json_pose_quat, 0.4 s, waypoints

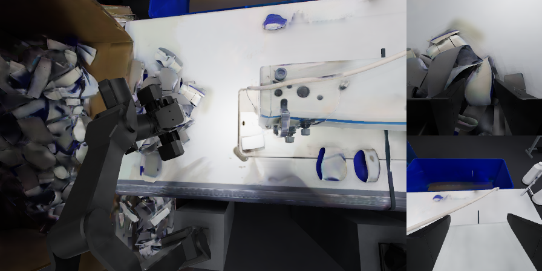R 357 -230 311, 78 1 -63, 0 -100 -2, 86. L 321 298 40, 32 -24 -91, -91 -35 -23, 42. Camera 188 111 588, 16 19 -97, 3 -98 -18
{"right": {"position": [0.357, -0.230, 0.311], "rotation": [0.008, -0.902, 0.004, -0.432], "gripper": 0.086}, "left": {"position": [0.321, 0.298, 0.040], "rotation": [0.004, 0.795, -0.570, 0.207], "gripper": 0.042}}

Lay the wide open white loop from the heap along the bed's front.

{"left": {"position": [0.314, 0.297, 0.075], "rotation": [0.004, 0.796, -0.569, 0.207], "gripper": 0.035}}
